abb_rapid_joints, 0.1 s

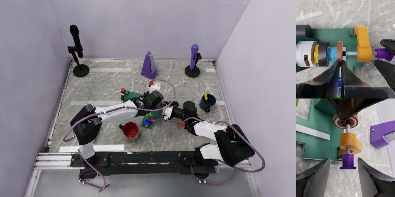R joints 22 76 17 37 -34 -57, 288 -115 110, 51 81 -30, 71 -19 67, 52. L joints -58 104 75 -22 -30 -30, 303 -34 131, 72 -19 -66, -26 -96 -1, 8. Camera -165 17 978, 51 -4 -86, -2 -100 3
T_ROB_R: MoveAbsJ [22.3,75.8,17.0,36.6,-34.0,-56.7], vmax, fine, tool0;
T_ROB_R: g_MoveTo 52.5;
T_ROB_L: MoveAbsJ [-57.6,104.2,74.8,-21.7,-30.0,-30.0], vmax, fine, tool0;
T_ROB_L: g_MoveTo 7.9;

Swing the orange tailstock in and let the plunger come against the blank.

T_ROB_R: MoveAbsJ [22.0,74.8,16.9,36.3,-33.0,-57.7], vmax, fine, tool0;
T_ROB_R: g_MoveTo 52.2;
T_ROB_L: g_MoveTo 0.0;
